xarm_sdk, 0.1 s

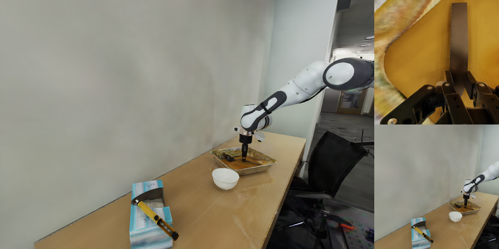R 597 -303 29, -2 0 -100, -22 98 1, 24. Camera 380 676 475, 54 -81 -23, -83 -56 1
arm.set_servo_cartesian([596.6, -303.3, 28.8, 179.7, -0.8, -167.5])
arm.set_gripper_position(227)

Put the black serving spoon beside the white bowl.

arm.set_servo_cartesian([599.0, -304.7, 25.6, 180.1, -0.1, -167.5])
arm.set_gripper_position(0)
